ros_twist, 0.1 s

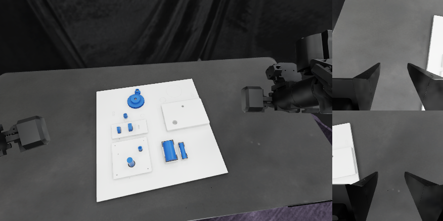R 391 -318 136, 42 -7 -90, -17 -98 0, 49. L 379 330 137, 42 9 -90, 21 -98 0, 50. Camera 171 22 537, 51 -12 -85, -18 -98 4

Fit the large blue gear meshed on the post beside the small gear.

right_twist: {linear: {x: 0.007, y: 0.004, z: 0.007}, angular: {x: 0.00, y: 0.00, z: 0.00}}
right_gripper: {position: 0.050}
left_twist: {linear: {x: 0.000, y: 0.000, z: 0.000}, angular: {x: 0.00, y: 0.00, z: 0.00}}
left_gripper: {position: 0.050}
